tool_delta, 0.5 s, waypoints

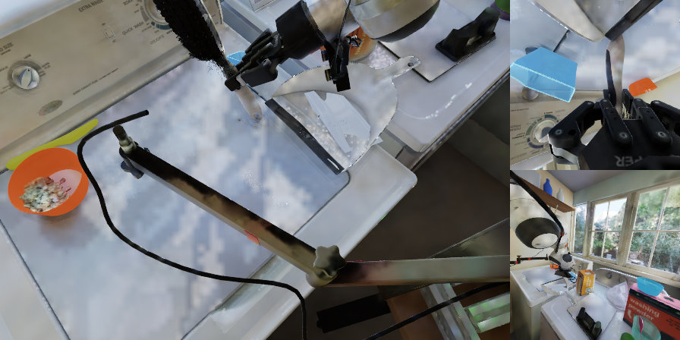R -35 441 409, -78 61 -13, -6 -28 -96, 23. Camera 533, 0 89 46, 100 0 0

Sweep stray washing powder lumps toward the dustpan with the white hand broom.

R491498503500499503477
